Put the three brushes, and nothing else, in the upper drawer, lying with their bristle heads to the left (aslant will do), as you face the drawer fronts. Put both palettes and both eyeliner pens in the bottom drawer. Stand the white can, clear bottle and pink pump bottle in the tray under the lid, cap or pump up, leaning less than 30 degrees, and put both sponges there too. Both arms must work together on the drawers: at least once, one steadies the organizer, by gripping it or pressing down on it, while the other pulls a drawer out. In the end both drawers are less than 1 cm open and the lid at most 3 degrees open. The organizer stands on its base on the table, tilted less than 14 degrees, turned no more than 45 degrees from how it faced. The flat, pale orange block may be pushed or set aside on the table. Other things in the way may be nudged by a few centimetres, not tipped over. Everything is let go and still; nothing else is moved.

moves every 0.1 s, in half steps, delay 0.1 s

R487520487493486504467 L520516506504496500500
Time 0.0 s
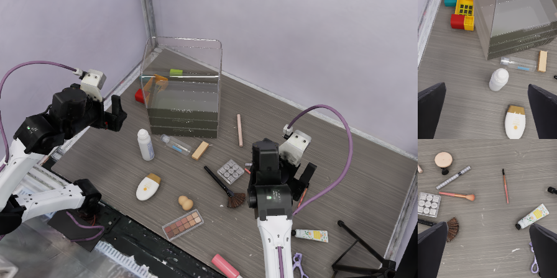C557 R550727372549557567581500441089 L432724422538543582592492462089

R474540476485474509467 L540532515510492496500
R466550467481466511476 L560548525516486495500
R466544464483464510500 L561544535520478490500
R466536467485466509500 L557528543526472484500
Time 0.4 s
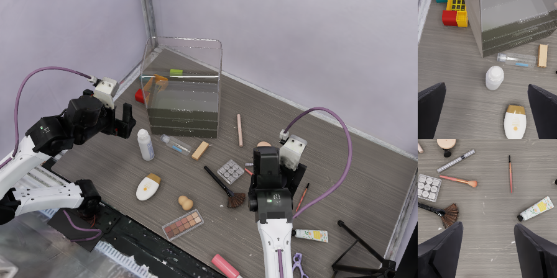C557 R547734368538564567587500451056 L440734422538544581591498459089

R467536469484466508500 L559520546528470481500
R466538471483466506500 L560520545530470480500
R468542470483466506500 L564518543530470477500
R476528477486474504500 L544502534524476478500
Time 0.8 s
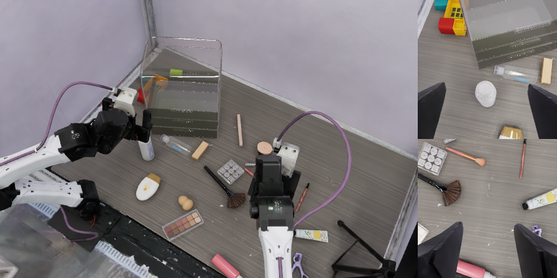C557 R542740364525572565594500465056 L450743427531536588594502467089

R476526477488474503500 L545500531524476478500
R476526477488472503500 L548502532524478478500
R473536472486470504500 L559516532527478479500
R480526475488476503500 L543516525521482485500
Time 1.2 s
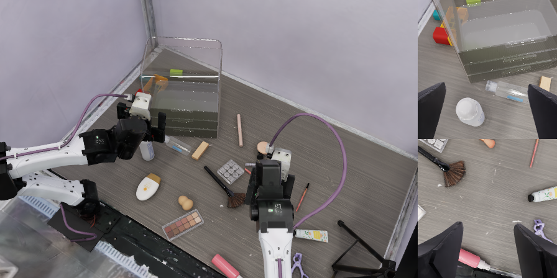C557 R539745360516577562597500476056 L459749431525528593597501474089

R478526476488474503500 L543512525521482485500
R475526475487472501500 L546504526525482483500
R473536472485470502500 L557516528526480484500
R465546463479464501500 L556532527524482490500
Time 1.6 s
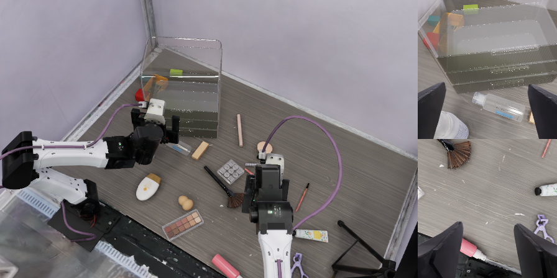C557 R536750357508582557599500487056 L467756435520520596598502480089

R462552457475458501500 L552522524523482488500
R455556453474452500500 L540502523523484484500
R452560452471450499500 L531492521520486483500
R451562450472450496500 L519486519517490485500
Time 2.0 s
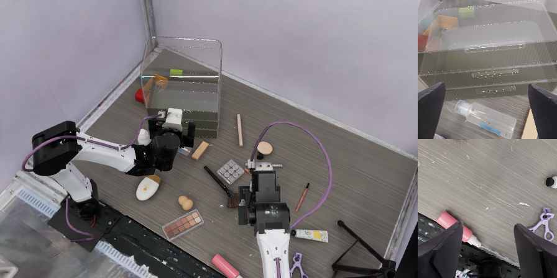C557 R531758351498588547600499506056 L476764438515512598599504485089

R454560451472450496500 L513484518513492487500
R455562450471450494500 L506486517509492492500
R458562451470452493500 L504488518507494493500
R457564449470452490500 L501488521506494494500
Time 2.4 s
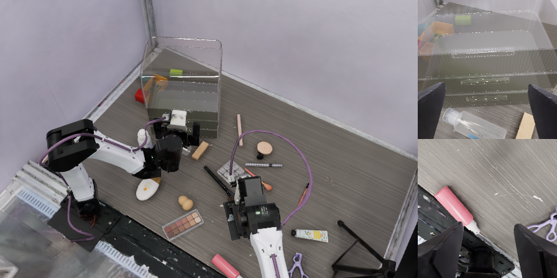C557 R524768344492594533596498529056 L478764440514507599599501486089

R458564451470452490500 L500486523504494495500
R460564450471454487500 L500486523504496495500
R464562452473456486500 L504486521
R475544466482468490500 L503486517
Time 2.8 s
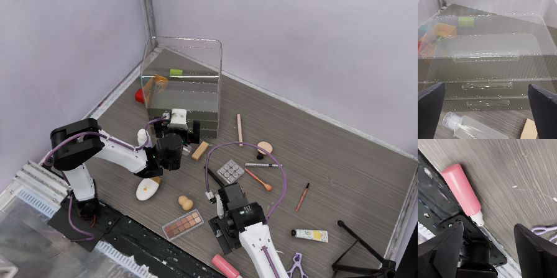C557 R517778336491598515586500551056 L477764442511506599599501489089

R479536473487472489500 L507486512
R481530481490476492500 L507484507
R480534479489474490500 L507484507
R488530484489480490500 L506486506
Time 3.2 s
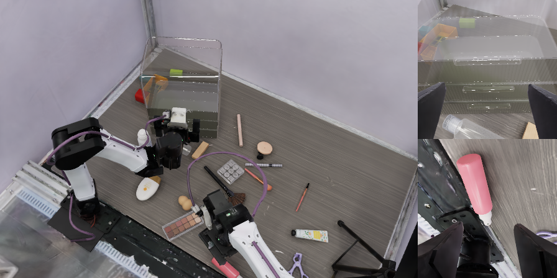C557 R513783332493600507578501563056 L477764443511506599599501489089

R492524486492484491500 L506486506
R494518490495486491500 L506488506
R494518490496486490500 L502492503
R495518489495486491500
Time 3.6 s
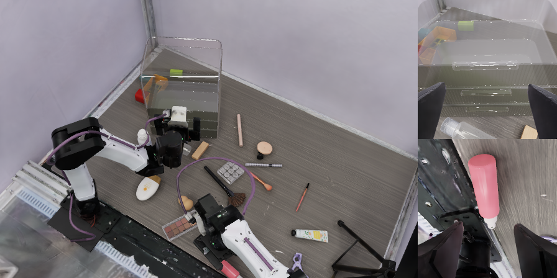C557 R511786330495600503573501568056 L478763444511505599599499489089

R495518489495488491500
R497518488495488491500
R498516489495488491500
R502512492498492492500
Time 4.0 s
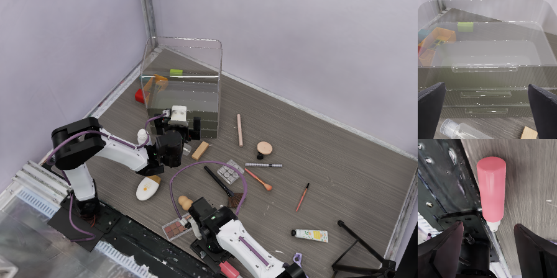C557 R510788329498600500569501572056 L478763444511505599599499489089

R504508495499496494500
R507504496499496494500
R507504496
R507502496
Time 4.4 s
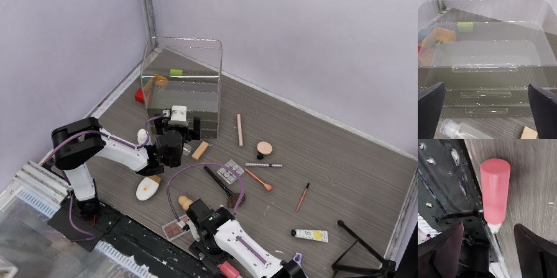C557 R509789328498600500569501573056 L478763444511505599599499489089

R507502496
R505502497
R505502497
R504500495
R504500495
